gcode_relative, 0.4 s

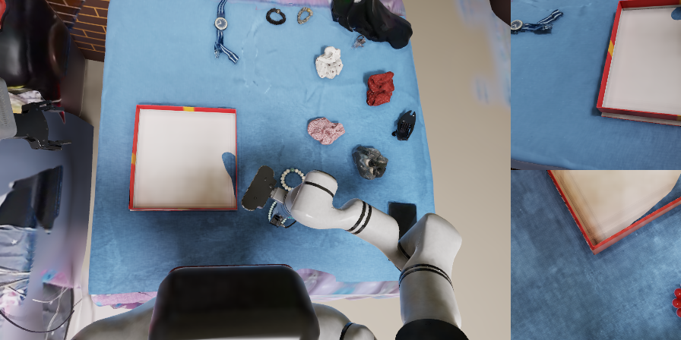R 217 -158 13, 0 2 -100, 88 -48 -1, 0. L 389 327 172, 31 -41 -86, -95 -19 -25, 63. Camera 149 5 861, 21 -12 -97, -2 -99 12

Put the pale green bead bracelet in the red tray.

T1 G91 G1 X1.6 Y-7.8 Z3.0 A-0.7 B-0.3 C-0.4 S0.0
T2 G91 G1 X0.0 Y0.0 Z0.0 A0.0 B0.0 C0.0 S64.2
